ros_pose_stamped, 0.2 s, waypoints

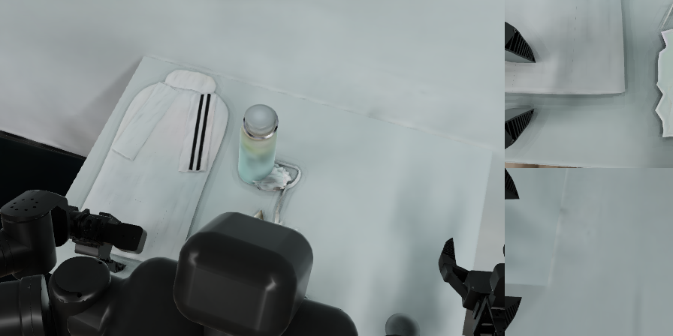R 369 -347 957, 94 22 -25, 23 -97 2, 94. L 214 324 773, 22 -19 -96, -98 -6 -21, 51. Camera -218 -100 2011, 49 16 -86, 30 -95 0
right_pose: {position: {x: 0.3695, y: -0.3465, z: 0.9574}, orientation: {x: -0.786, y: -0.099, z: -0.607, w: 0.063}}
right_gripper: {position: 0.0944}
left_pose: {position: {x: 0.2138, y: 0.3244, z: 0.7727}, orientation: {x: -0.712, y: 0.687, z: -0.148, w: 0.008}}
left_gripper: {position: 0.0511}

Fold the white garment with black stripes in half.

left_pose: {position: {x: 0.2134, y: 0.3244, z: 0.7729}, orientation: {x: -0.712, y: 0.687, z: -0.147, w: 0.007}}
left_gripper: {position: 0.0503}
